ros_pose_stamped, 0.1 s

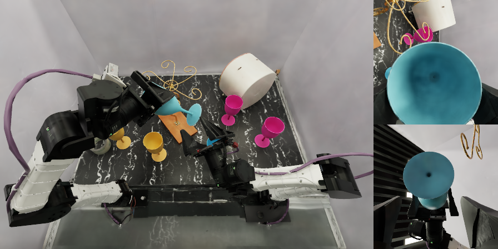R 154 -1 365, 91 34 24, -3 63 -78, 88. L 194 94 447, 82 -44 -36, 2 -61 80, 82. Camera -125 10 852, 51 2 -86, 0 -100 -3
right_pose: {position: {x: 0.1544, y: -0.0014, z: 0.3654}, orientation: {x: -0.370, y: 0.494, z: -0.219, w: 0.756}}
right_gripper: {position: 0.0882}
left_pose: {position: {x: 0.1943, y: 0.0937, z: 0.4470}, orientation: {x: 0.796, y: 0.216, z: 0.411, w: 0.388}}
left_gripper: {position: 0.0824}

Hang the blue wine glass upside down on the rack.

right_pose: {position: {x: 0.1621, y: 0.0050, z: 0.3633}, orientation: {x: -0.382, y: 0.477, z: -0.208, w: 0.763}}
left_pose: {position: {x: 0.2010, y: 0.0860, z: 0.4386}, orientation: {x: 0.803, y: 0.218, z: 0.409, w: 0.376}}
left_gripper: {position: 0.0715}
